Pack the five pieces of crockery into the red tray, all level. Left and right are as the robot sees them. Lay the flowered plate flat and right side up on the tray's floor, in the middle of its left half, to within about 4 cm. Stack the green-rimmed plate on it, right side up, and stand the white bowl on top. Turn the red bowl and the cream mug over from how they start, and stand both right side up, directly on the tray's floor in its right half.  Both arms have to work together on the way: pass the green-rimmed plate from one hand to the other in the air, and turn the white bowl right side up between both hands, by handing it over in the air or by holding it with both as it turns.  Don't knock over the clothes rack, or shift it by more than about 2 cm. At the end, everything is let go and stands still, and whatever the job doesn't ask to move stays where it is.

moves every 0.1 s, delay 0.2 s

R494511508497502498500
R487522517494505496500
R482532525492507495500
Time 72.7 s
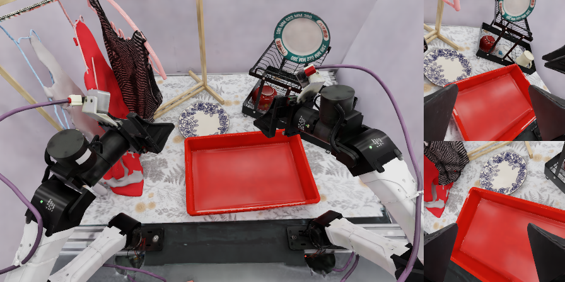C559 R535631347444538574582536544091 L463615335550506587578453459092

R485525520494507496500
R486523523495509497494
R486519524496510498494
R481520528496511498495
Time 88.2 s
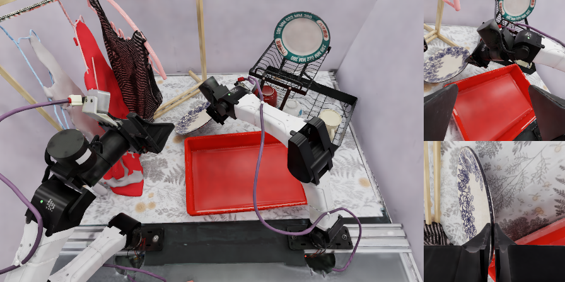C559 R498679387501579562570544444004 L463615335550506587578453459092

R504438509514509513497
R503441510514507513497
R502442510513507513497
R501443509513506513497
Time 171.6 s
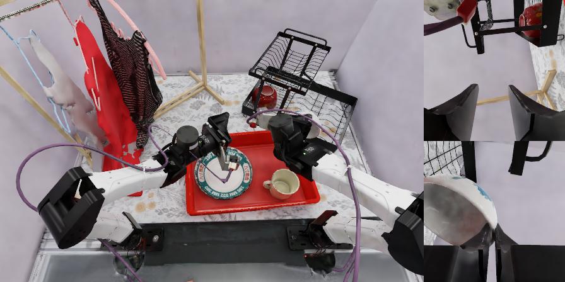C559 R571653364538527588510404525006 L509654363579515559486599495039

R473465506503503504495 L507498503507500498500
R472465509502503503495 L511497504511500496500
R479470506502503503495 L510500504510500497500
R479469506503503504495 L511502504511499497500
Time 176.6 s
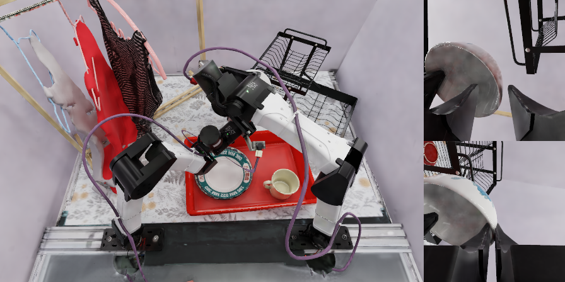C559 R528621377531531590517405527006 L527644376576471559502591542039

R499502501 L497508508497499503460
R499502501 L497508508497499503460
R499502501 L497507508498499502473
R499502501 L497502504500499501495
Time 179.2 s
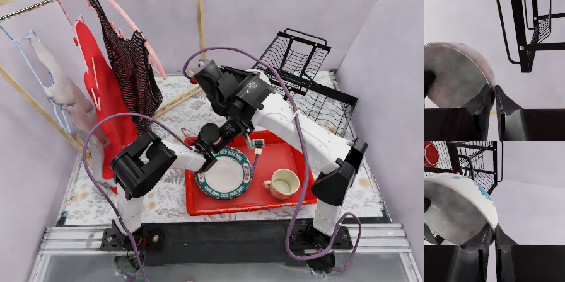C559 R528621377531531590518405526006 L527646378575473560500592540006

R500501500500500500518
R499499501502501504500 L501491494501503497496
R499496502504502506500 L501486493501503495496
R498496502504502506500 L501486493501503495496
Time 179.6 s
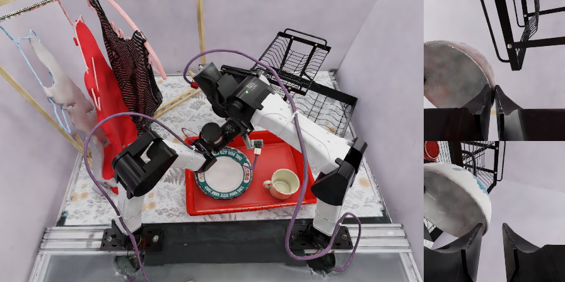C559 R529623377531533589512405530026 L526650380575479563494592538005

R498496502504502506500 L501487493501503495496
R492491491504501505500 L501489494494502498496
R486487481503501505500 L501491496487501501496
R485484472503501504500 L500494498481499504496
R488484467501501504500 L499494498478498505496
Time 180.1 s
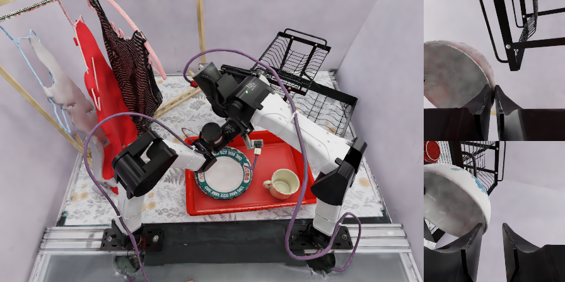C559 R528622376531532590515405529026 L527650380575481563494593535005

R512492475500503507500 L497494492478497505496
R533496485500505511500 L495495486478497505496
R548499492500506516500 L490499476477496505496
R556493493502506522500 L486501469477496505496
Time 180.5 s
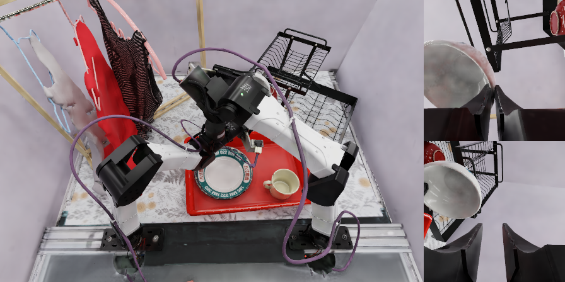C559 R523617369527531591522406526026 L526654380575503566485598513005

R552498495503504529505 L483503466478496505496
R543511495503501530505 L481507465479496506496
R526520497501498525500 L483509473483496505496
R519526500500497525506 L483515473482495506496
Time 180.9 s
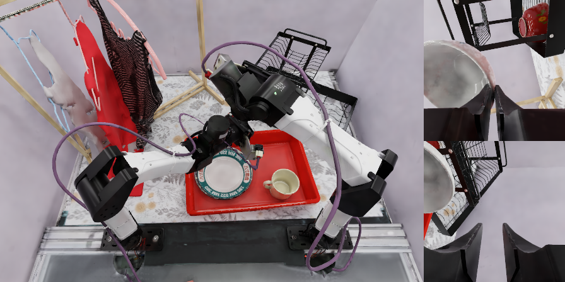C559 R540616367530534589538410521029 L524655371573523565478597490005

R518527503501497527506 L483518471481495506496
R516525502500497523500 L485513475484496505496
R520523500501497525505 L484507472485496504496
R519520500503496528505 L484504472485496504496
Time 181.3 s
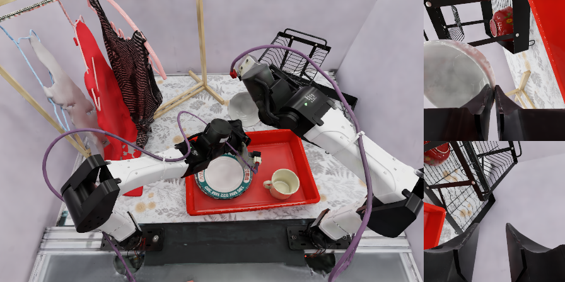C559 R551624365525539589555419520036 L520662363568542560470591471005

R514521500502495524500 L487500476487496502496
R518522501502496525506 L487500474486496503496
R515521502503494526506 L488499474485496503496
R511522502502494523500 L490495477487497501496
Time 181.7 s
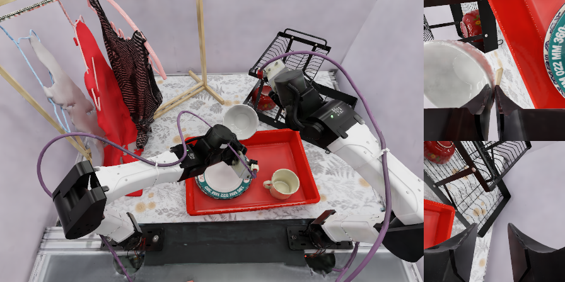C559 R561630364520542588570431517041 L515668355563557554464582455005

R515523501502494524506 L490496474486497502496
R513521502503493526505 L489499471485497502496
R509520502503493523500 L492498474486498502496
R513520501503493524506 L491500471485498502496
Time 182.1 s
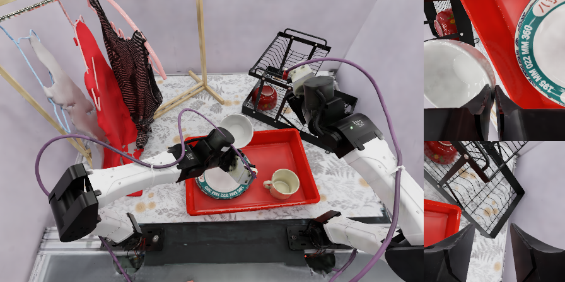C559 R571637363514544589582445514048 L511672349556568547462572442005

R510520502504492525506 L490501470483498503496
R506518503504491523500 L491499473486498502496
R510520503504492524506 L490501470484498503496
R508519505505490525505 L489504468483498503496
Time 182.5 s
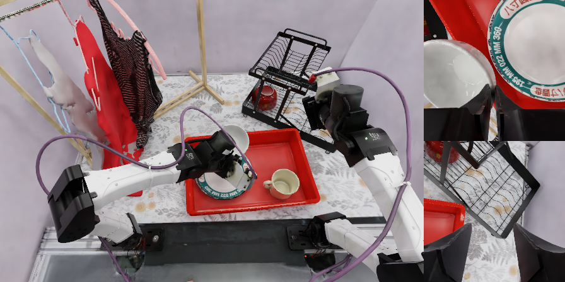C559 R583646362509546588593464509055 L507676340550579535459557429005

R503516505505490522500 L491502472485498502496
R503518509505490524500 L490505468482498504496
R497517516506489526500 L488507464480498505496
R493522526506489530500 L492513471484499503496
